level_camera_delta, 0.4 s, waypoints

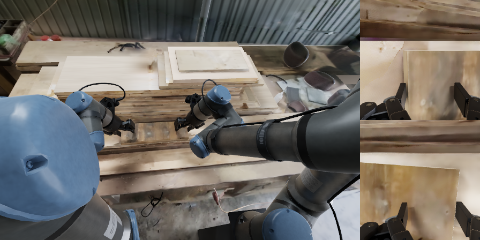R 76 723 442, -35 93 8, 92 33 20, 62. L -188 723 410, 31 93 20, 93 -33 12, 62. Camera 849, 7 82 57, 100 -9 0

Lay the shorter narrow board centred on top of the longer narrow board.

R498488500500499501499 L504490500500502500499
